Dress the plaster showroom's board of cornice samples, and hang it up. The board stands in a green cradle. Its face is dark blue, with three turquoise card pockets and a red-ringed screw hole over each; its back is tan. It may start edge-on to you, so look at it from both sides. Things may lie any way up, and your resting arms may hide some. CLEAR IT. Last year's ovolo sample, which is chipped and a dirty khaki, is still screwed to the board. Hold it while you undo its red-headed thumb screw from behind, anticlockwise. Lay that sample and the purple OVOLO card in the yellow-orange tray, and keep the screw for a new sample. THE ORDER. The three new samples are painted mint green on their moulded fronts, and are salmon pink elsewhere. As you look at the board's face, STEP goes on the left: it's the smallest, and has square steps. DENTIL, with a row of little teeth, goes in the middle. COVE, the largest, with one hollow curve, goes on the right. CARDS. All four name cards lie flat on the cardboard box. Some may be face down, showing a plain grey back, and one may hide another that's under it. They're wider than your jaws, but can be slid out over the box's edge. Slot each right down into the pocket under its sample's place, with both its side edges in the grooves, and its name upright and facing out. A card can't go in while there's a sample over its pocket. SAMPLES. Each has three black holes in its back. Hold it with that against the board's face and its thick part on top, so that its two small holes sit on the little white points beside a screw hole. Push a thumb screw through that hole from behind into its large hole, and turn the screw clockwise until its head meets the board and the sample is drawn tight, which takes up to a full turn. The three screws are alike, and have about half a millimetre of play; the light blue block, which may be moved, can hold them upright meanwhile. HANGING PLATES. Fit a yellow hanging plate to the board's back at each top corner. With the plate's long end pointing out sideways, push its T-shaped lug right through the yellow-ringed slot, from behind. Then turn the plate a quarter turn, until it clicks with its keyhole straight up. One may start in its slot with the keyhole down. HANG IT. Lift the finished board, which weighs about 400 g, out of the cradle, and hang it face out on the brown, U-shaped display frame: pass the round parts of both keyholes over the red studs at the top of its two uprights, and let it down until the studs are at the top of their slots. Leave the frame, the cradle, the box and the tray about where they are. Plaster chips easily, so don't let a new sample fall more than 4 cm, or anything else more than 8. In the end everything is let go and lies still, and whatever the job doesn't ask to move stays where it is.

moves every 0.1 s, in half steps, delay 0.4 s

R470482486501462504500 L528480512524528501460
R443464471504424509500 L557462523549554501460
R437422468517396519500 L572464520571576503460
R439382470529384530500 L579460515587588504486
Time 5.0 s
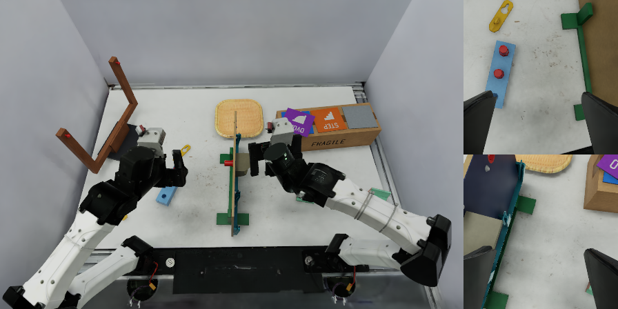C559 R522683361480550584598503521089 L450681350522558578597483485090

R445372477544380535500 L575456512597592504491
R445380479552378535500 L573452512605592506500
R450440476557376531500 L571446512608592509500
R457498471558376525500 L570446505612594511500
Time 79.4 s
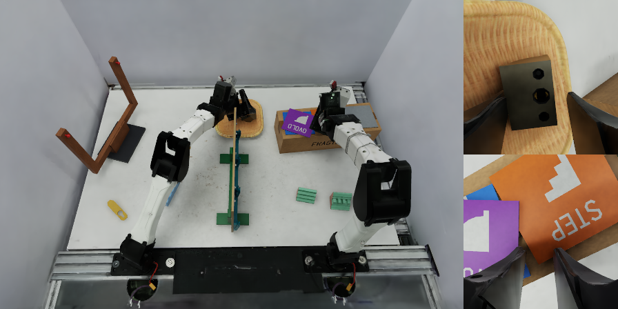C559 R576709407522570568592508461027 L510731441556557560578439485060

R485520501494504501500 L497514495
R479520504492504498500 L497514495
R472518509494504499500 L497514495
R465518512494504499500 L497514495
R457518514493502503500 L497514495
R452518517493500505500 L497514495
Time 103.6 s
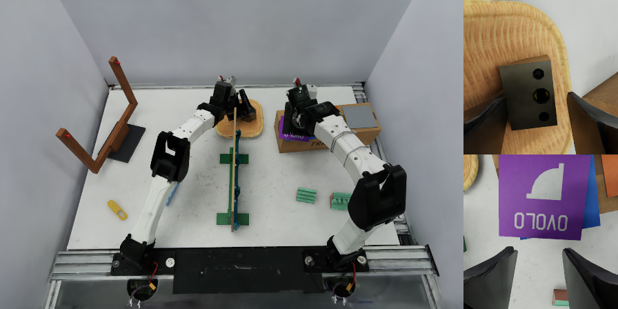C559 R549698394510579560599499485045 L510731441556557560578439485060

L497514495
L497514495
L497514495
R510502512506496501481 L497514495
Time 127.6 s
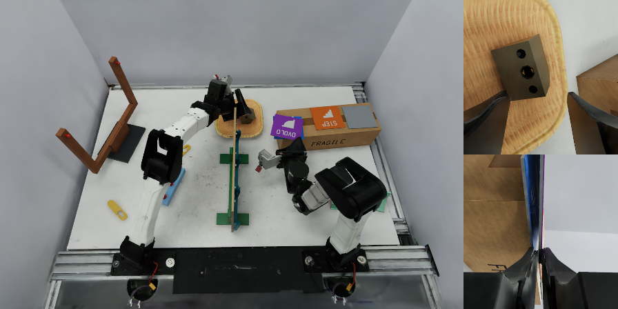C559 R552711393496507600505400507003 L505724435555560558579440486060

R498484491482498488498 L429320511582520455500
R494470491480496486498 L423292479571524450500
R487418491488494490498 L432270438553532445500
R476368497496492491498 L446260410540540442500
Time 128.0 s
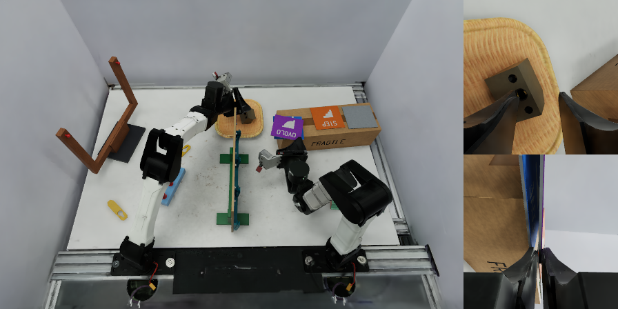C559 R552710392496510599504401510003 L506721440563541566572438469043

R465314503509488496498 L449280382526548448500
R456270508522486502498 L447310364517552454500
R437246498537480509498 L442348346506554467500
R421240487545472511498 L437374339501554474500
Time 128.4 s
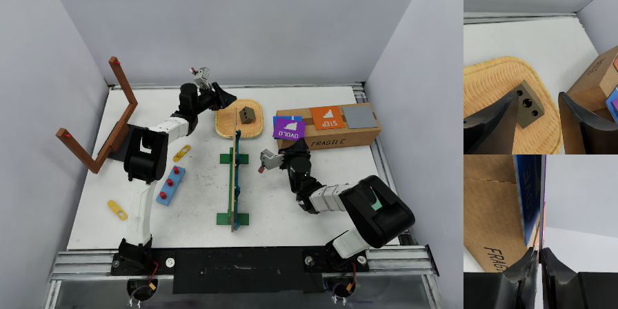C559 R554706389496520598500402520003 L492703441573510568557436448043

R385290462547458509498 L435398331497552485500
R361332441548446505498 L434412326496550491500
R345382425544440502498 L435442351490532498500
R342402421544438504498 L438466376485516503500
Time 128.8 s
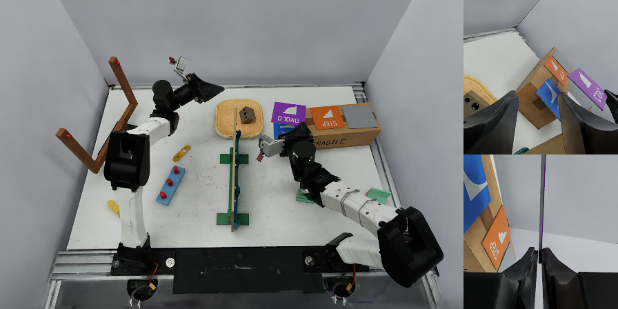C559 R549681389491515598501401516003 L483677426585487551530432433043

R371414430541450508498 L477468363490500510500
R395426443537460507498 L514458342497490514500
R437424466533476510498 L547462352502492513500
R467416479532486514498 L561470381508496512500
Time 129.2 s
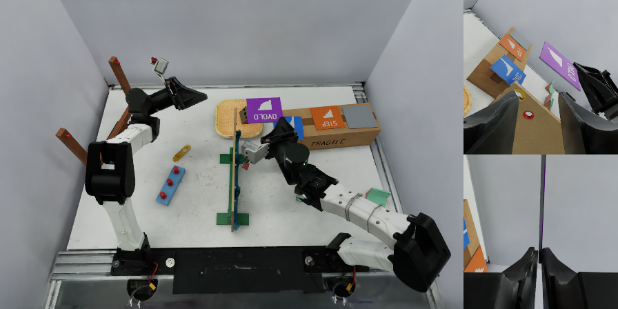C559 R528669382466508594498400507003 L473665405592483534514430430043

R488408488532492516499 L545506447498494508500
R494408491530494516499 L518552499481490504500
R494412491528496515499 L500562522475488503500
R496414491528496515498 L498550520479490502500
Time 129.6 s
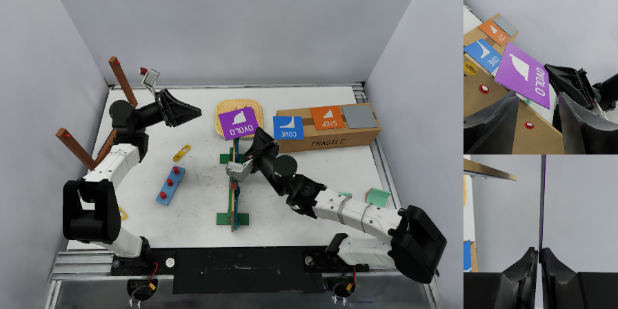C559 R513671374448506585494400503003 L474653380593486533517435426043

R496416491525496517499 L497538514485492501500
R498424491523498517499 L498534512488494500500
R500434492517498516499 L496530509488494500500
R501444494513500515499 L499520506492496500500
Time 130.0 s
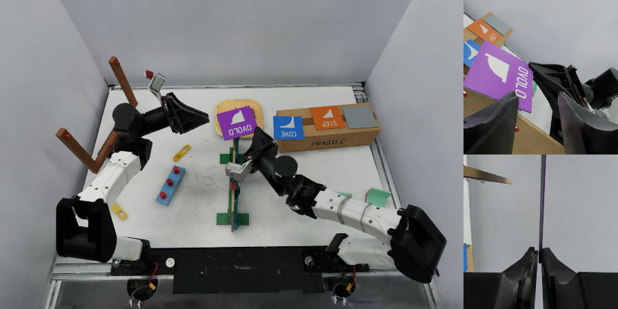C559 R512670374447504585494400501003 L478652376594487533518437425043

R502460498508500512499 L500506502
R502472500504500509499
R500486502 L498496498
L501496496
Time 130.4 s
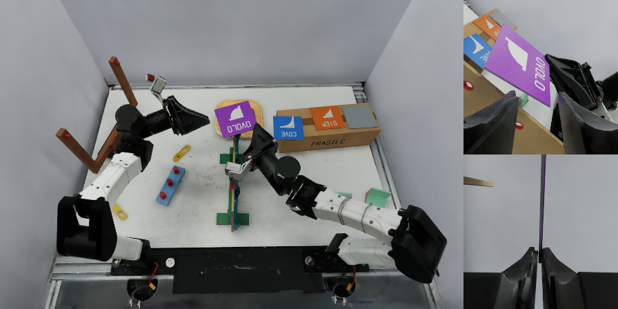C559 R511664373446496584497400493003 L478657377593490536520433429043

L501496496
R500506502 L501496496
R500506502 L499496496
R500506502 L501496496
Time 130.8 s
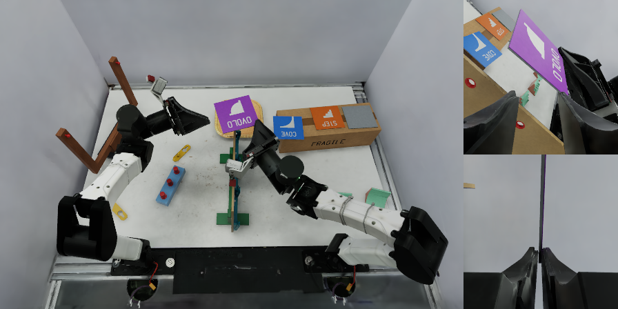C559 R511660373446490584502401489003 L478658378592491537521432430043

R500506502 L501496496
R500506502 L501496496
R500506502 L499496496
R500506502 L501496496
R500508502 L501496496
R500506502 L501496496
R500506502 L498496498
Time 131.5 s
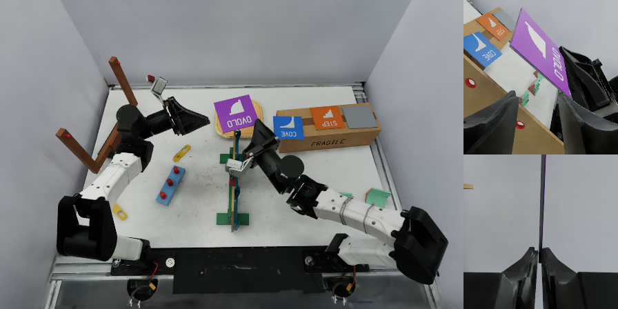C559 R511659373446490584502401489003 L478658378592491537521432430043

R500504502
hold
hold
hold
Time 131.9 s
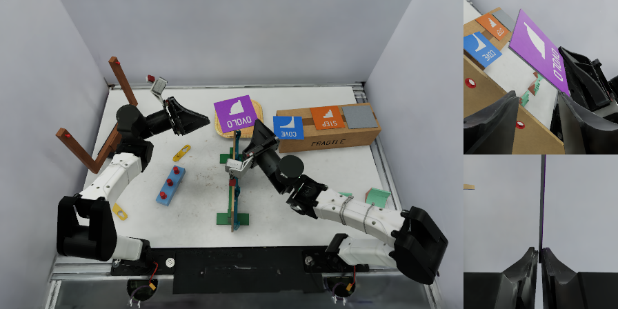C559 R511660373446490584502401490003 L478657378592490537521432430043

hold
L510502500475506491500
L518504499448510482500
L526508503431512477500
L533514508423514475500
L537516511421516477500
L534510513423514475500
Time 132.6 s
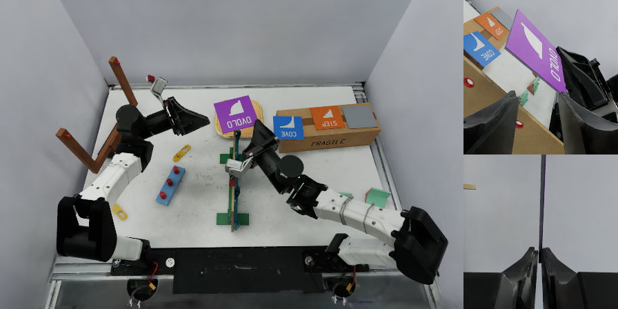C559 R511660373446491584502400490003 L478657377592490537520430432043

L534508515431512479500
L534506515441512480500
L525500517460506486500
L517494519475502491500
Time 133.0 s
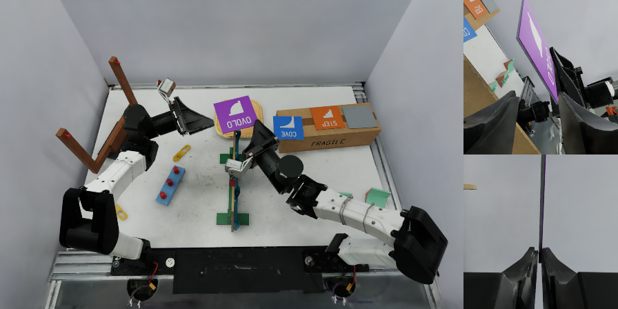C559 R511660373446491584502400490003 L482661377594493534509410458043

L519486520489500494500
L528482522495498495500
L538484524
R499502496 L544486525
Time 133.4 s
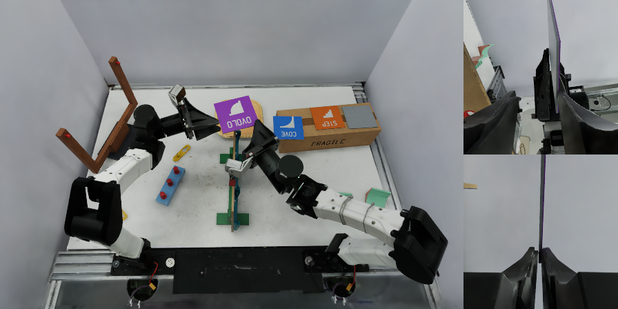C559 R511660373446491584501400491003 L485665377595496531501401484043

L542490526496498497500
L537492528
L528494526
L518496522494498499500
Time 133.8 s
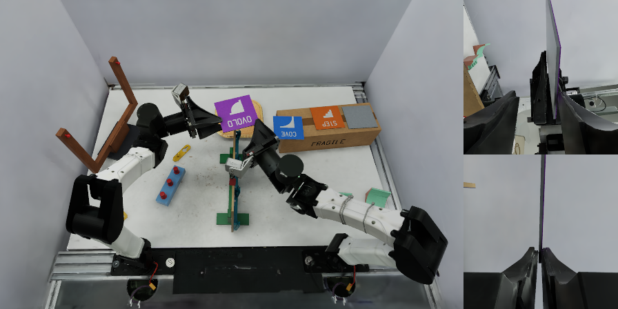C559 R511660374446491584502400490003 L488663378595495530499401485042

L510496520
L508498520
L507500518
L507498518
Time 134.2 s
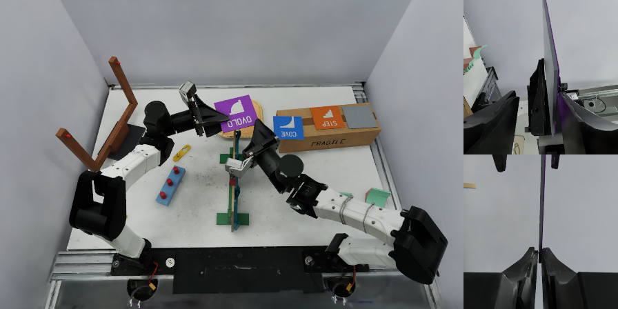C559 R511660374446491584502400490003 L493663379596494529498401485042

L507500516496498499460
L506500509496498499460
L504500503496498499472
R500488498 L502508502
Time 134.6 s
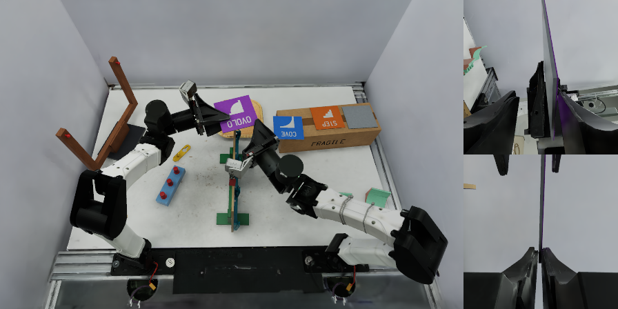C559 R511660373446491584502400490003 L493662380595494529498401485042

R500488498 L502508502
R500488498 L502506502
R500490498 L502506502
R500490498 L502506502
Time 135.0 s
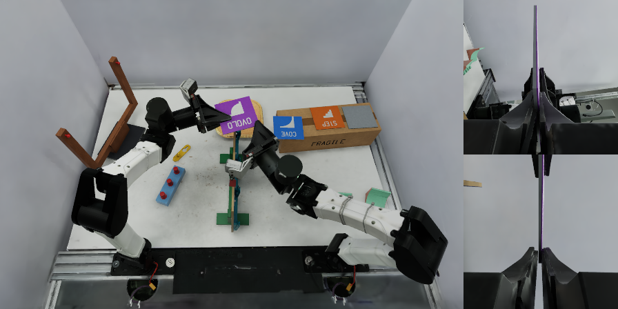C559 R511661374446493584500400492003 L494661381595494530498401487003

R500490498 L502506502
R498490498 L500506502
R498490498 L500506502
R498490498 L500506502
R498490498 L500506502
